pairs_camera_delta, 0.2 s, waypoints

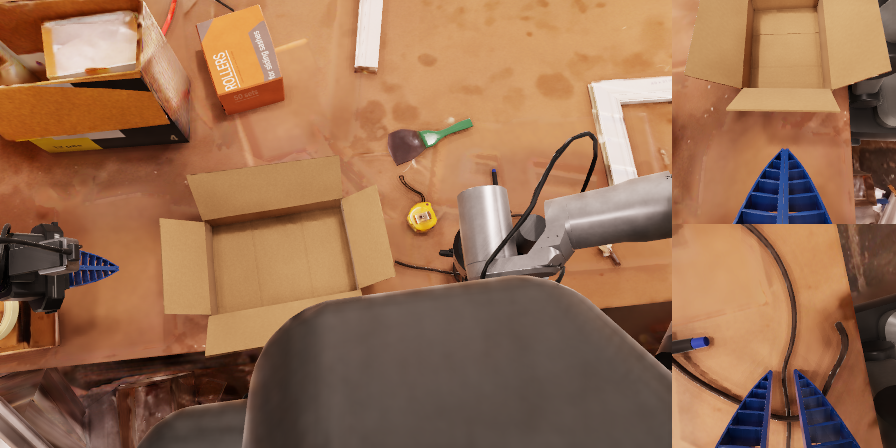R 262 91 894, 26 26 93, -13 96 -23, 22. L -350 70 738, 59 10 80, 16 96 -24, 0. Camera 906, 0 -24 -97

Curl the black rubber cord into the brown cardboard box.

R: position x=+0 y=+0 z=+2 rotation rx=+0.0 ry=-0.1 rz=+0.0 grip=+1 | L: position x=-1 y=+0 z=+1 rotation rx=-0.2 ry=+0.0 rz=-0.2
